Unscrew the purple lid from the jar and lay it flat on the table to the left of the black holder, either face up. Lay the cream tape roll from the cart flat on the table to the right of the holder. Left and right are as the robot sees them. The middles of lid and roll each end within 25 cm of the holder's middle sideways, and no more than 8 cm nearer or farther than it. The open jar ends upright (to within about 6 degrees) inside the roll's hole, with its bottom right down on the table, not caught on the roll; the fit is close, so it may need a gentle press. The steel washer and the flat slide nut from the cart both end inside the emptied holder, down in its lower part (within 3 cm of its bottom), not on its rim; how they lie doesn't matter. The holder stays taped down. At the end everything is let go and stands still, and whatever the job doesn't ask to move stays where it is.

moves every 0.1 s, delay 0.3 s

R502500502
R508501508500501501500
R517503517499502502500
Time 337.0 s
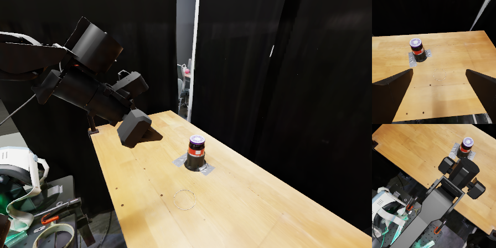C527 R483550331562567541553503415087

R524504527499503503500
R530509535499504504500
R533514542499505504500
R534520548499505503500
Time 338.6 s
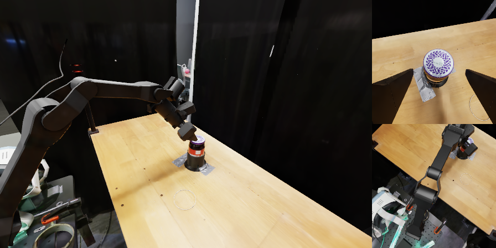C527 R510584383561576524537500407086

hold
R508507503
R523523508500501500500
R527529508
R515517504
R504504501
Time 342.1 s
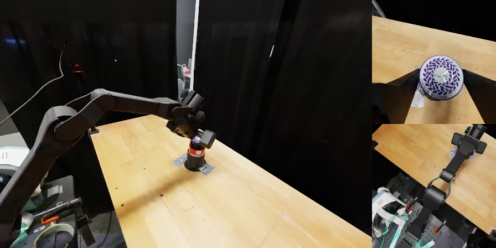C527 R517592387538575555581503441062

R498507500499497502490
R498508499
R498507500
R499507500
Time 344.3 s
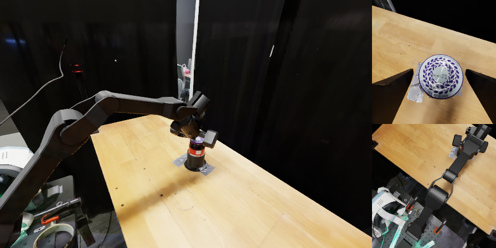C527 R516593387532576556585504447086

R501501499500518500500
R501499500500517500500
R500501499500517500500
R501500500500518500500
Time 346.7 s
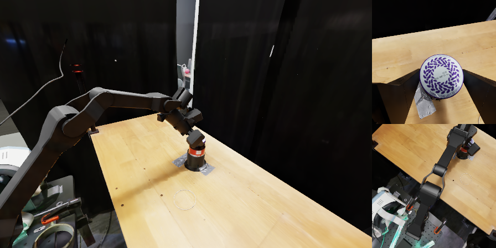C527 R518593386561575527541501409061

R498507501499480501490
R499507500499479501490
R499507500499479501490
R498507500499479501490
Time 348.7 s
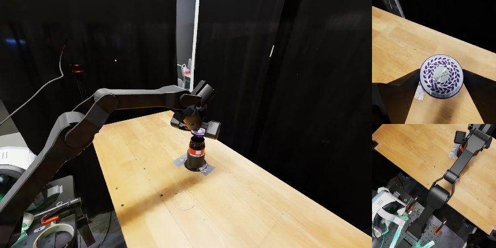C527 R516583387526576560590504456061

R492503509499501501490
R471507530499503501490
R445513552498505501490
R427515559499506500490
R428512549501506499490
R450508530502505499490
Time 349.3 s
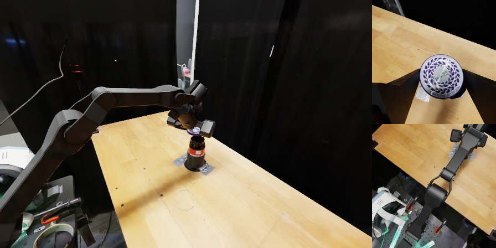C527 R509586394527577558588504453061

R480503511501503499490
R498499501
hold
hold
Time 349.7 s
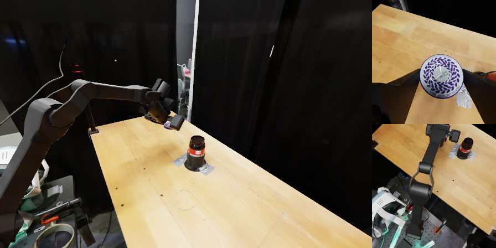C527 R485590411532576556585503448061

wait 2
R501507501
R502526503
R502549504
R501566503
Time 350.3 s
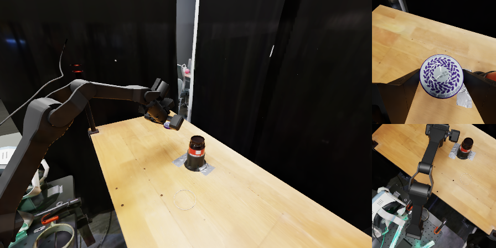C527 R485590411533576556585502447061

R500568498
R498557495
R497537495
R498516498
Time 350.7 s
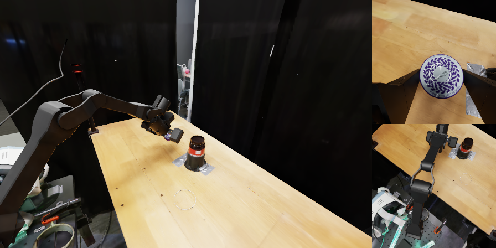C527 R485609411533576556585502447061

R500503500
hold
hold
hold
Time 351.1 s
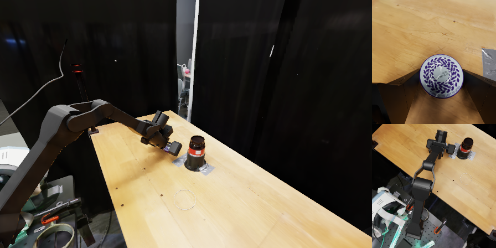C527 R484622410533576556585502447061

R500500500500500500519
R500501500500500500519
R500495500500500501519
R500489500
R499485501
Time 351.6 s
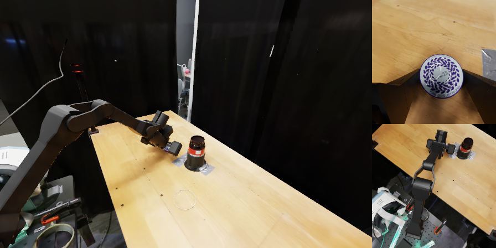C527 R484622410533576556585502447070

R500484500
R500487500
R500493500
R500498500
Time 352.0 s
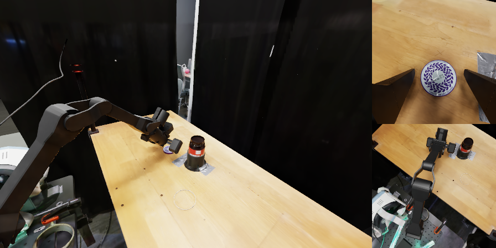C527 R484618410533577555585502447081

hold
hold
hold
R500499497
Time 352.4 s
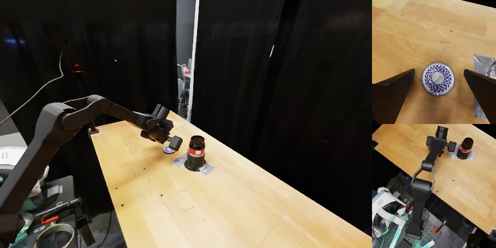C527 R484615410533576555585502447081

R499495489498501501500
R498491477496502502500
R497487465495504504500
R493485455494505505500
R489484445492505506500
R484484436491506507500
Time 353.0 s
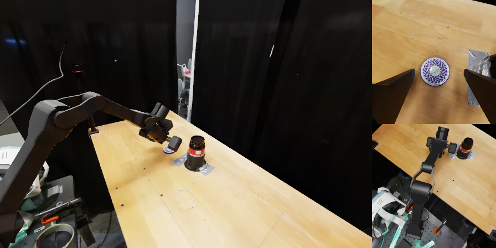C527 R483613404532579552584502445081

R479485428490507508500
R472486422490508509500
R466489418490508510500
R460494417490508510500
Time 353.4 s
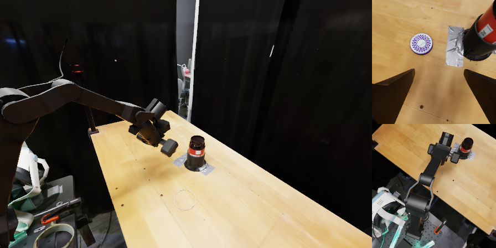C527 R479605381529587541579503439081

R455499417489509510500
R451503420490509510500
R448508424490508511500
R448512430491508510500
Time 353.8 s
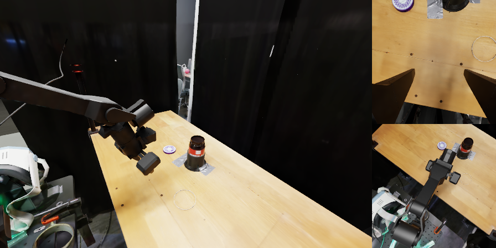C527 R465600348520595525571503430081

R448514437491508510500
R451516445492507509500
R456516453493506508500
R462516462494505507500
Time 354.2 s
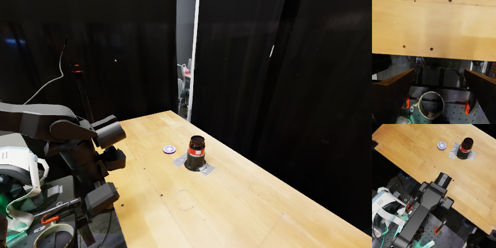C527 R445602318509599510562503422081

R470514470496504506500
R478511479497503504500
R487506488498502503500
R495502496
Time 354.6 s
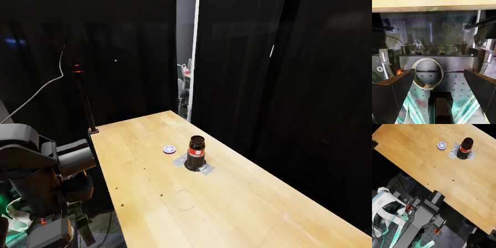C527 R428608300499600501555502417081

hold
hold
hold
hold
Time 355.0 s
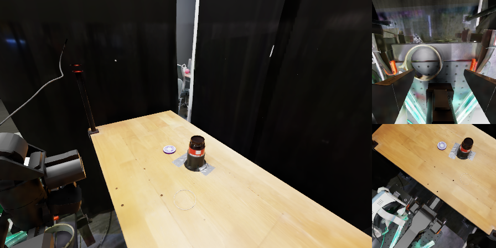C527 R423610296495600498553501415081

hold
R500506499500500500460
R500509499500500499460
R500511498500500500461
R500509499500500500482
R500509499
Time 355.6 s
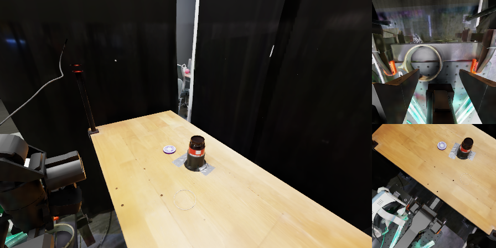C527 R423611296495600498553501415054

R500508499
R501506499
R500506499
R500506499
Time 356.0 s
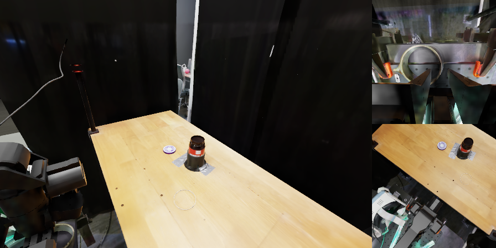C527 R423615295496600499553501415026

R500506498
R500505499
R500504499
R501504499
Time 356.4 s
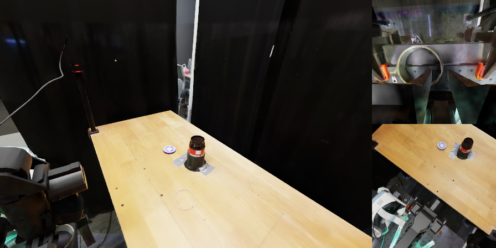C527 R423617295496600499553501415025

R500505499
R500505499
R500505499
R500505499
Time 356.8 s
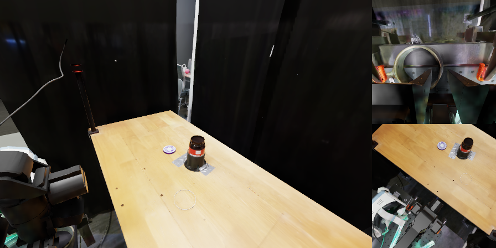C527 R423619294495600499553501415025

R500505499
R501504499
R501503499
hold
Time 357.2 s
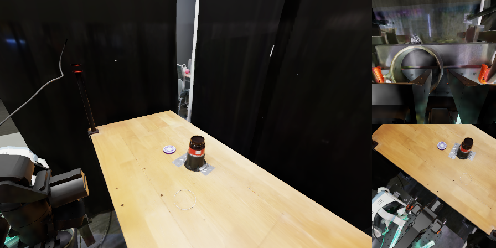C527 R423621294495600499553501415025

hold
hold
hold
R500500500500500500475
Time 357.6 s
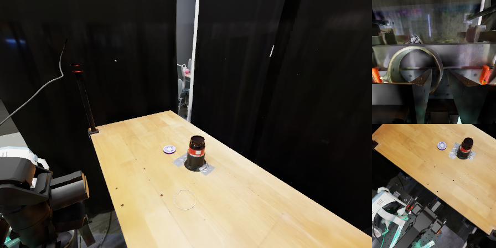C527 R423622294495600499553501415025

R499501500500500500475
R500500500500500500489
hold
hold
hold
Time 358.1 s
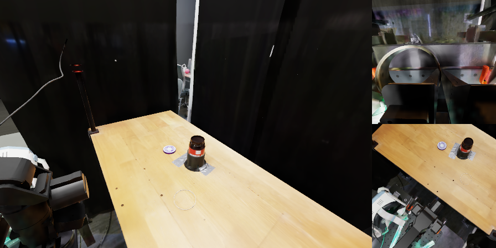C527 R423622294495600499553501415002

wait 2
R501495501
R502488502
R502486502
R503486502
R503486502
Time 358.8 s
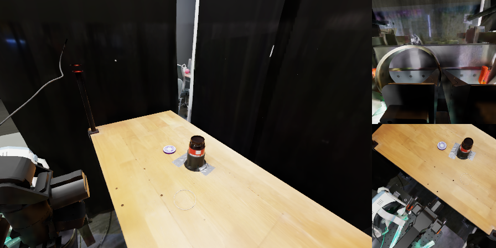C527 R424620294496600499553501415002

R503486502
R501493500
R500498500
hold
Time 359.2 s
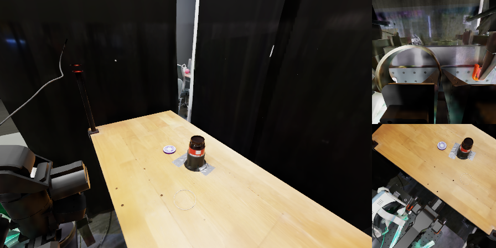C527 R425614295495600499554501416002

hold
hold
hold
R502499501
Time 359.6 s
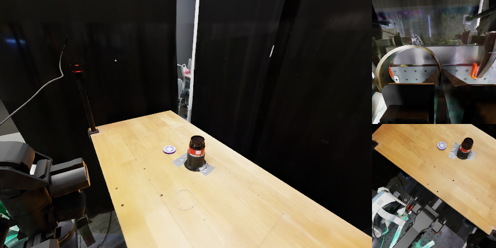C527 R425614295495600499554501416002

R507495503500500499498
R513490506
R520485509500501497498
R527482512500501496498
R534480515500500496498
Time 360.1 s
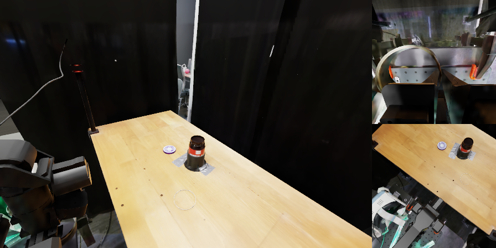C527 R427612296496600499553501415002

R540478518500500496498
R547477520500501495498
R551478522499501494498
R556480523499501493498
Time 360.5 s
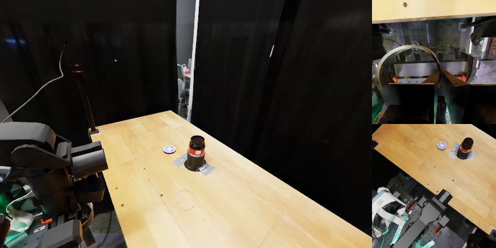C527 R438605302500600499553499415002

R561483525499500493498
R564486525499501494498
R566490525499501494498
R567495524499501493498
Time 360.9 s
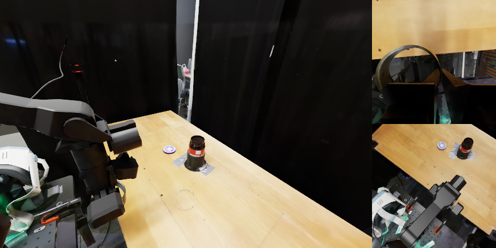C527 R459598311508600498552494415002

R566500523499501493498
R565505521499501493498
R563509519499501493498
R560513517499501494498
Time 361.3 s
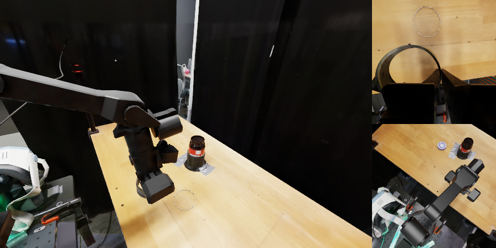C527 R486595321517598496550488414002

R556515515499501494498
R551517513499502494498
R546519511499502494498
R540519508499501495498
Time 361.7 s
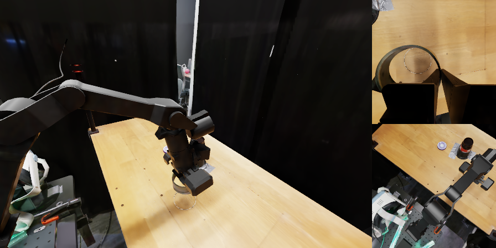C527 R510601329525597495547483414002

R534518505499501496498
R528516504499501497498
R522513503499501497498
R515510502
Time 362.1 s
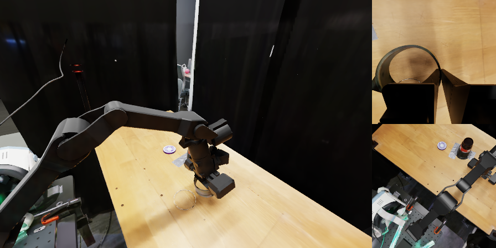C527 R528609333532594493544478413002

R508507501
R504502500
hold
hold
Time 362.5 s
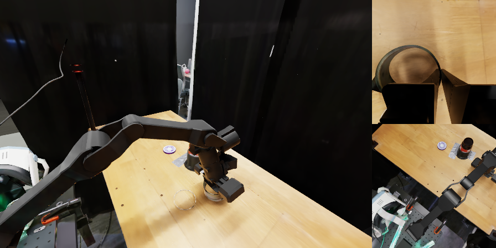C527 R536614334535593492543476413002

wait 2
R500505500
R500515500
R499519500
R500511500
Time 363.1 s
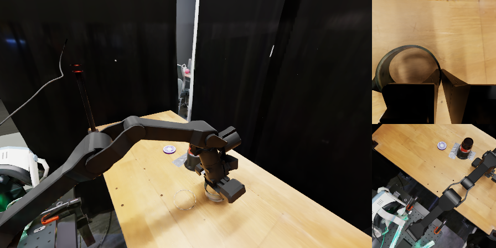C527 R536615334535593492543476413002

R500502500
hold
hold
hold
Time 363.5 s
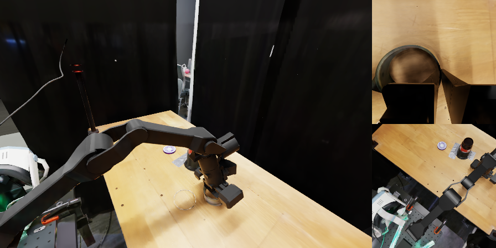C527 R536620334535593492543476413002

R500501500500500500540
R500501500500500500540
R500500500500500500540
R500499500500500499540
R500500500500500499537
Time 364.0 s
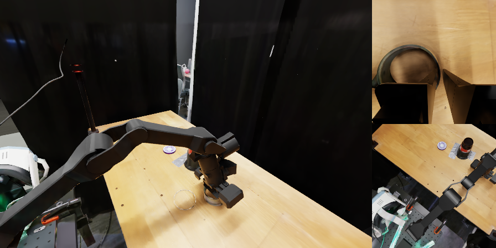C527 R536620334535593492543476413020

R500500501500500500525
hold
hold
hold
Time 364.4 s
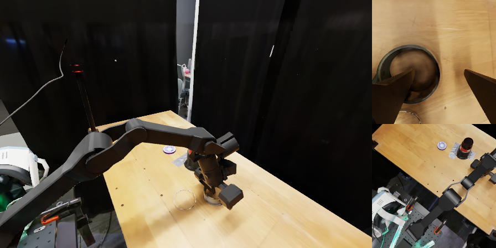C527 R536620334536593492543476413085

hold
hold
R500494499
R500488499
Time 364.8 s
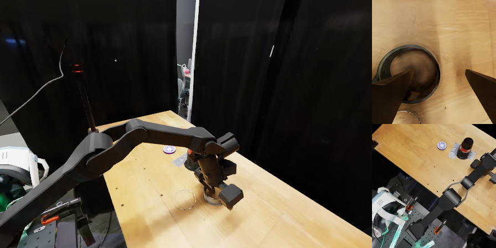C527 R536620334535593491543476413086

R499485500
R499488500
R497489499
R495487497
R493487497
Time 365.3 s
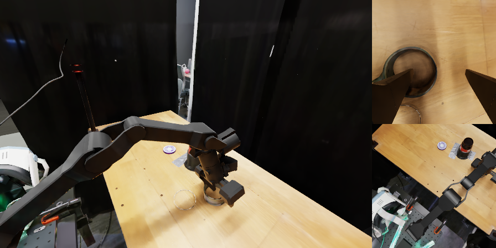C527 R536615334536593492543476413086

R495492499
R498498499
hold
hold
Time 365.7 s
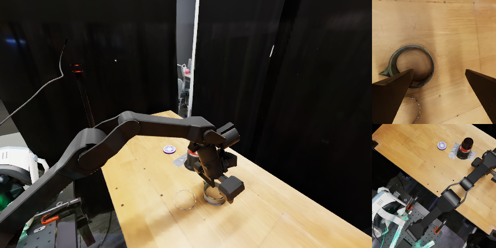C527 R534610333536593492543476413086

hold
R499500502
R500499506502499498500
R499498512504498496500
R498497517505497495500
R496495523507496493500
R494493526509495492500
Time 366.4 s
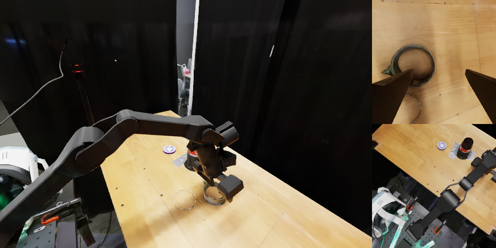C527 R534610334537593493543476413086

R491492530510495491500
R489490532511494490500
R485489532512493489500
R481488530513492489500
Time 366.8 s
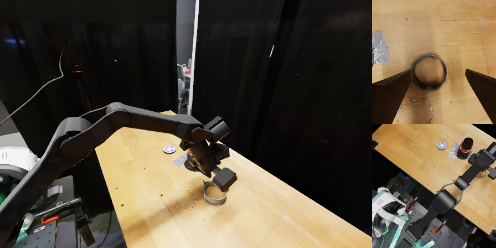C527 R532608344546589505546481413086

R478486529513492489500
R474485527513492490500
R472484525513492490500
R470485521513492490500
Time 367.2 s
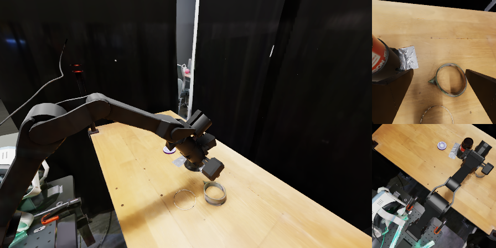C527 R526603356557578524552488415086

R469485518513492491500
R469485514512492492500
R471486511510493493500
R474489508509494494500
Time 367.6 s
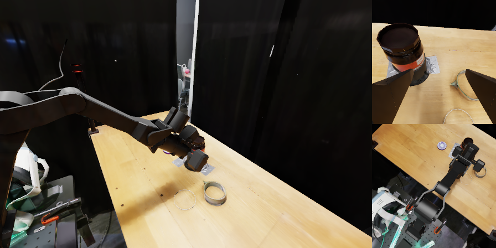C527 R515597366564564544559496420086

R478490506507495495500
R483493504505496496500
R490496502503497498500
R496499500
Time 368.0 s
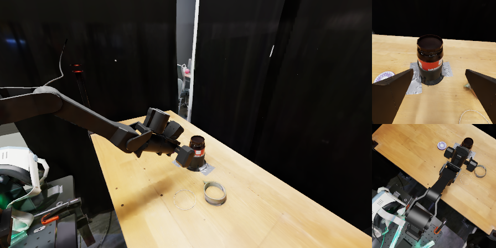C527 R503591370564549559567501426086

hold
hold
hold
hold
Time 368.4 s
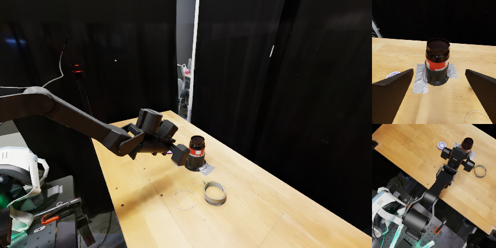C527 R500589371564546562569502428086

hold
R504502504
R515506513
R527511525
R535515532
R536521532
R530522527
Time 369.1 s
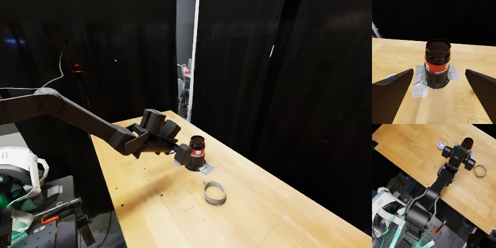C527 R504591375564547562569502428086

R519516517
R508507508
R502501502
hold
